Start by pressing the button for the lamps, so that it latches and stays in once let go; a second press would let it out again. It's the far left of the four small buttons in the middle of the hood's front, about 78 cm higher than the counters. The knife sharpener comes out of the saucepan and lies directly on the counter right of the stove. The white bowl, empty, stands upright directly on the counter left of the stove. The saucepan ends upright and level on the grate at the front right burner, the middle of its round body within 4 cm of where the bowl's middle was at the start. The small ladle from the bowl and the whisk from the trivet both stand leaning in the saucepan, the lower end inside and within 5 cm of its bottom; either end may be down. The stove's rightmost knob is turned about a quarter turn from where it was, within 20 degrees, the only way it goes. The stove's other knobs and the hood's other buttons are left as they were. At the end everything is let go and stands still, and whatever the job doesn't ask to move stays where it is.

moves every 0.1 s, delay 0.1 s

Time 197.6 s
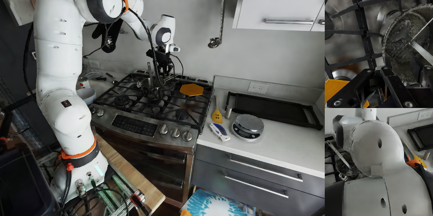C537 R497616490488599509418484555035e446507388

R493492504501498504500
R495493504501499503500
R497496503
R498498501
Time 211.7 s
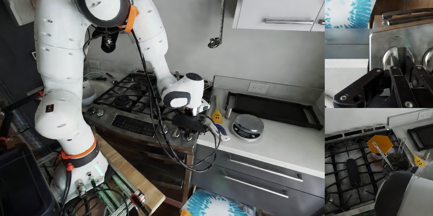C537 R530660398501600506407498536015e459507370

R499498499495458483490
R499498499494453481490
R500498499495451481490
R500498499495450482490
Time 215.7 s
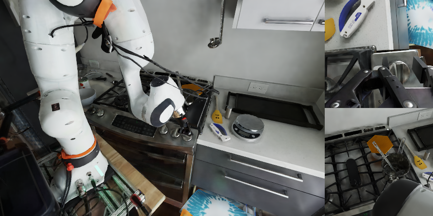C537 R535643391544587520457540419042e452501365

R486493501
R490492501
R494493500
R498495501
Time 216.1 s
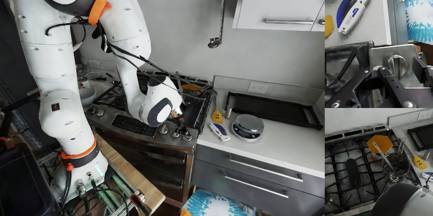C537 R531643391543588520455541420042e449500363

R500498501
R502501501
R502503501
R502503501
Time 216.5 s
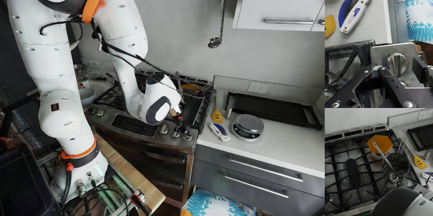C537 R530641391544588521455541421042e447499362

R502503501
R502503500
R502503500
R503503500
R503503500
R503503500
R503503500
R503502501
R504501501
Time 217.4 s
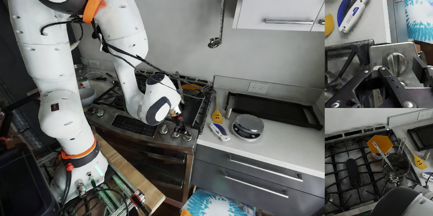C537 R530642391543588520455541421042e448499362

R504500501
R503499501
hold
hold
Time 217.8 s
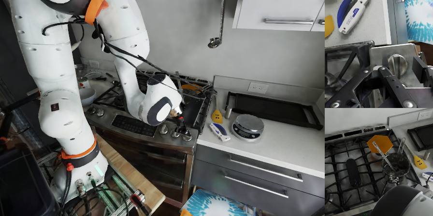C537 R531642391543588520455540421042e448500363

hold
hold
hold
hold
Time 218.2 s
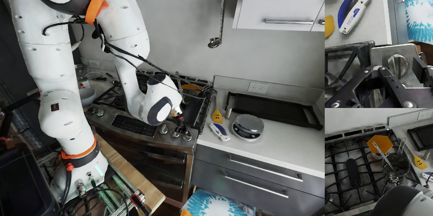C537 R531642391543588520455541421042e448500363

hold
hold
hold
hold
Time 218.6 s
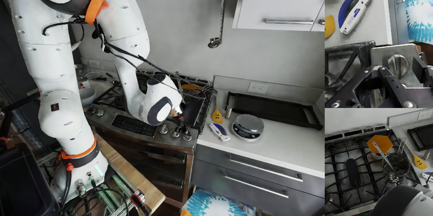C537 R531642391543588521455541421042e448500363

hold
hold
hold
hold
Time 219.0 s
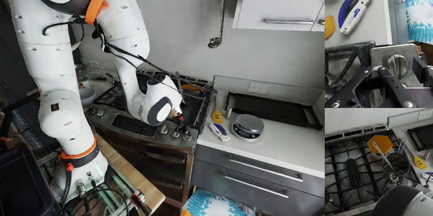C537 R531642391543588521455541421042e448500363

done
